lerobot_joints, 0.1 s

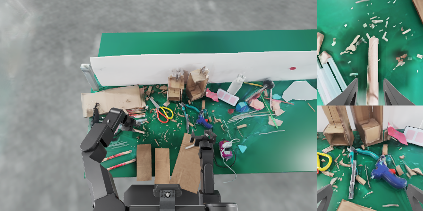R joints 1 5 -2 -112 -6 -1 43, 445 -234 150, 93 -1 -37, -2 -100 -1, 99. L joints 61 -24 -74 43 -14 -73 22, 506 182 26, -13 -46 -88, -96 29 -1, 33. Camera 60 31 1271, 45 -1 -90, -1 -100 0
{"right_j1.pos": 1.3, "right_j2.pos": 5.0, "right_j3.pos": -1.8, "right_j4.pos": -112.2, "right_j5.pos": -6.0, "right_j6.pos": -1.0, "right_j7.pos": 42.9, "right_grip.pos": 99, "left_j1.pos": 61.5, "left_j2.pos": -24.4, "left_j3.pos": -73.6, "left_j4.pos": 43.5, "left_j5.pos": -14.5, "left_j6.pos": -73.2, "left_j7.pos": 22.3, "left_grip.pos": 33}

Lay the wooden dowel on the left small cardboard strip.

{"right_j1.pos": 1.3, "right_j2.pos": 5.0, "right_j3.pos": -1.8, "right_j4.pos": -112.2, "right_j5.pos": -6.0, "right_j6.pos": -1.0, "right_j7.pos": 42.9, "right_grip.pos": 99, "left_j1.pos": 60.8, "left_j2.pos": -23.4, "left_j3.pos": -74.5, "left_j4.pos": 41.7, "left_j5.pos": -15.2, "left_j6.pos": -72.4, "left_j7.pos": 23.1, "left_grip.pos": 33}
